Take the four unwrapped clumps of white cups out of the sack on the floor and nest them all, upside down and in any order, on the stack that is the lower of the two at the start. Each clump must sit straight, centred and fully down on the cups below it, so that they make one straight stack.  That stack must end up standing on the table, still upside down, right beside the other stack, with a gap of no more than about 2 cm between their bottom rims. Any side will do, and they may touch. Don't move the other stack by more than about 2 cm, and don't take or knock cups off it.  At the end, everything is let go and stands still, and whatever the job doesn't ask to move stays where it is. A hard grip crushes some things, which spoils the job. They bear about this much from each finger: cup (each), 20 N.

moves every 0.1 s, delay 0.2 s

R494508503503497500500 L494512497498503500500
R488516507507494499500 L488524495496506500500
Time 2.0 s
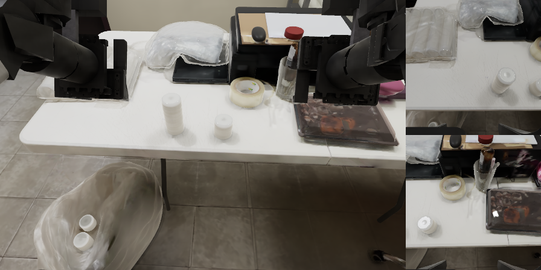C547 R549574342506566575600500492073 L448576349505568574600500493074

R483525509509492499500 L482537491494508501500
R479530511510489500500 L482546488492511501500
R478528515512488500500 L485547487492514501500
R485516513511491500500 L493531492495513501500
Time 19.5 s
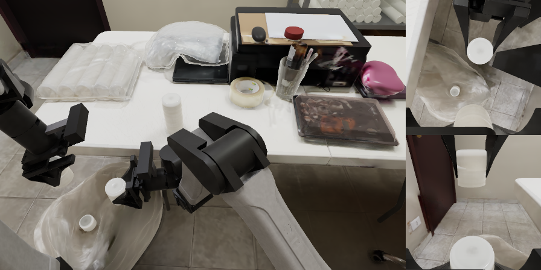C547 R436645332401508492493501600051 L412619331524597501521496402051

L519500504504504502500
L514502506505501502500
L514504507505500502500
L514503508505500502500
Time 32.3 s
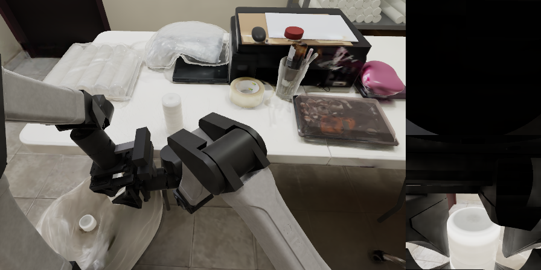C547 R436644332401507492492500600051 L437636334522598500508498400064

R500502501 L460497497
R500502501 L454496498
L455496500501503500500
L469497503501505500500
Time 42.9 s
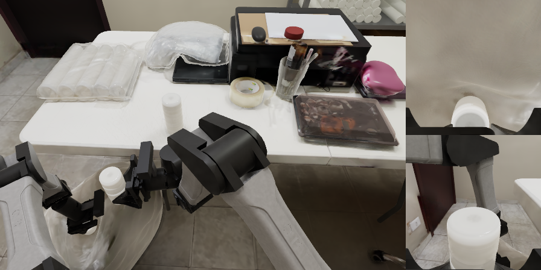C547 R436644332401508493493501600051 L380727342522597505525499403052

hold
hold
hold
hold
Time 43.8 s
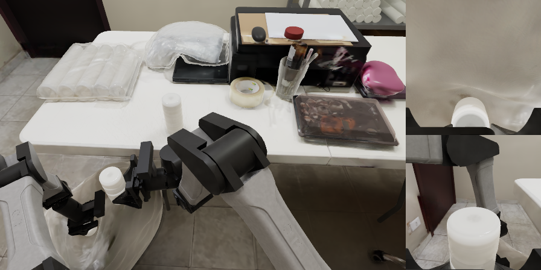C547 R436644332401508493493501600051 L381727341522597504525498403052

L498499502500501500510
L498499502
L498499502
L498499503
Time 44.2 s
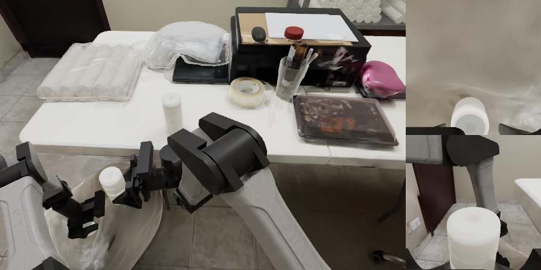C547 R436644332401508493493501600051 L381727341523597503525498403074

L498500502
L498500502
L499503501
L500507500
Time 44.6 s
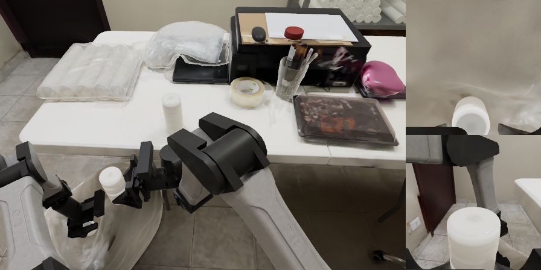C547 R436644332401508493493501600051 L381726341523597503525498403073

L501509499
L501509498
L502508497
L502506497
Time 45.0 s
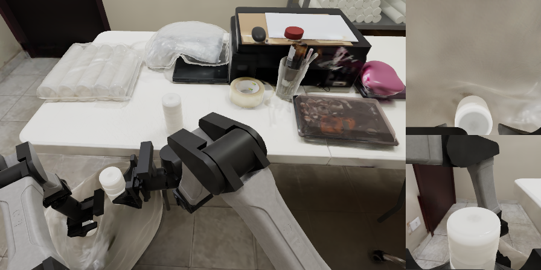C547 R436644332401508493493501600051 L380727342523597503525498403073

L502506497
L502506497
L502506497
L504508497
L506510497
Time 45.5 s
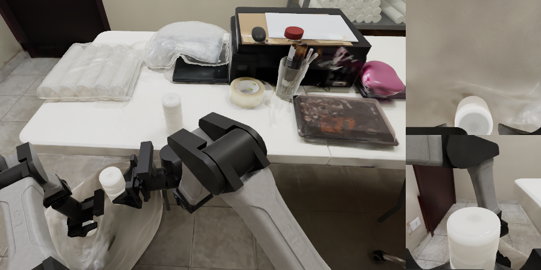C547 R436644332401508493493501600051 L380727342523597503525497403073

L505508498
L504508500
L504508502
L503509504
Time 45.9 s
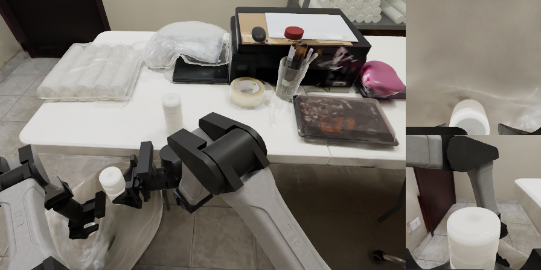C547 R436644332401508493493501600051 L382729341523597502525496403073

L503509503
L503507502
L503504501
L503502501
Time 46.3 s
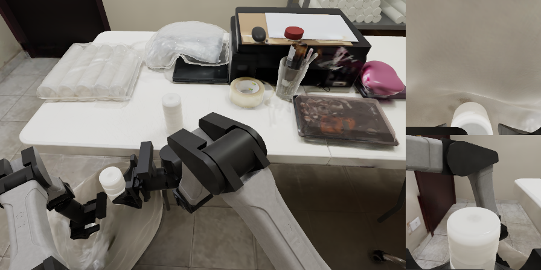C547 R436644332401508493493501600051 L381731341523597503525497403073

L503502501
L503502501500499500495
L503502500500499500495
L503502500500500500493
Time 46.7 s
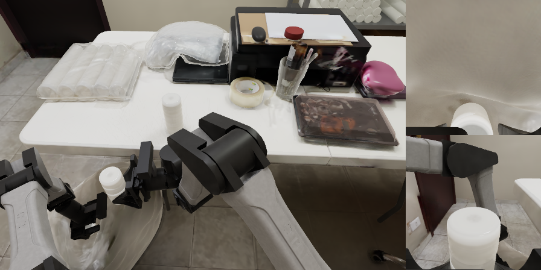C547 R436644332401508493493501600051 L381732341523597503525497403072

L502501499500499500493
L502501498500499500493
L501501498500499500493
L502501497500499499493
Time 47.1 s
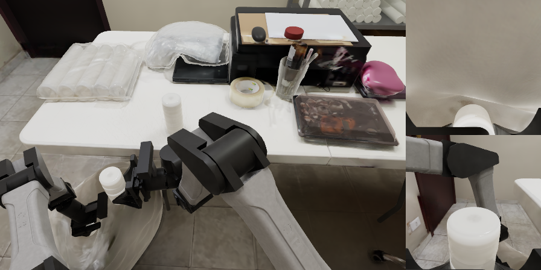C547 R436644332401508493493501600051 L382732342522597504524498403057

L502501497499499499493
L502501497499500499493
L502500498499500499495
L502500498499500499495
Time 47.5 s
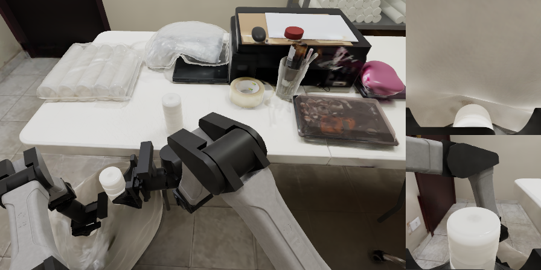C547 R436644332401508493493501600051 L382732342522597504525498403051

L502501498499500499507
L501500498
hold
hold
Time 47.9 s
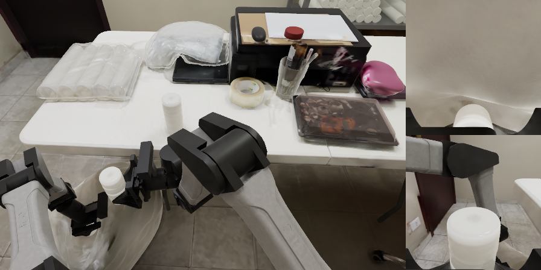C547 R436644332401508493493501600051 L382732342522597504525498403051

L492485511503500502500
L483469523506500504500
L483461523506500504500
L480454526507500505500
L481450524508500505500
L485451518507500505500
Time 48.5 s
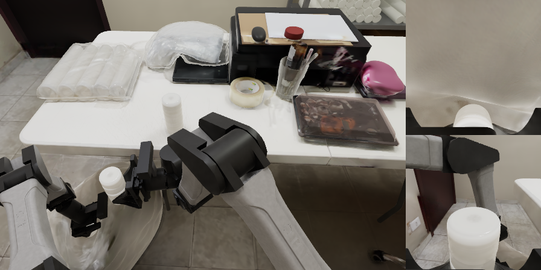C547 R436644332401508493493501600051 L383729341523597503525497403051

L490451511506500504500
L492451507505500504500
L493445504505500504500
L492438505506500504500
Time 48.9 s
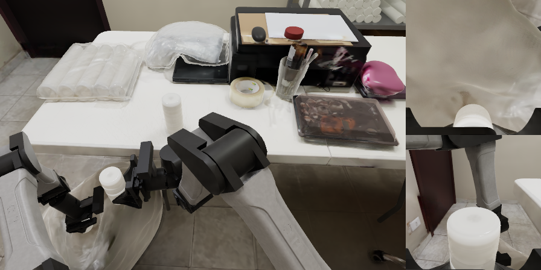C547 R436644332401508493493501600051 L383718340523597503525497403051

L491431504507500505500
L489427504507500505500
L491427498506499504500
L493428492505499504500
